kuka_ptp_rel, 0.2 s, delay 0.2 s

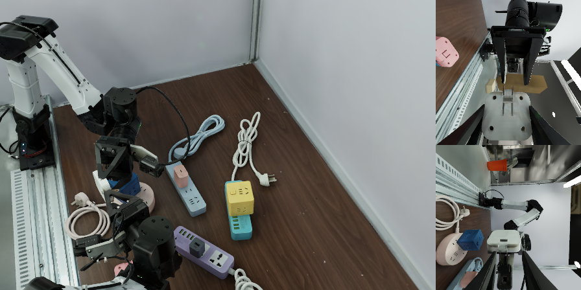R joints 43 95 38 57 -68 -87, 163 -39 208, -35 94 -1, 3 2 100, 39. L joints -44 101 45 52 74 -89, 160 21 197, -46 -89 -2, 4 -4 100, 64. Camera 185 -572 896, 24 64 -73, 94 -35 0

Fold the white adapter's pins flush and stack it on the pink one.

R: PTP_REL {A1 -0.13, A2 -0.98, A3 -0.30, A4 -1.41, A5 1.60, A6 9.46}
R: GRIP(27.8)
L: PTP_REL {A1 0.15, A2 -0.29, A3 -0.08, A4 -0.49, A5 -0.47, A6 0.26}
L: GRIP(23.7)
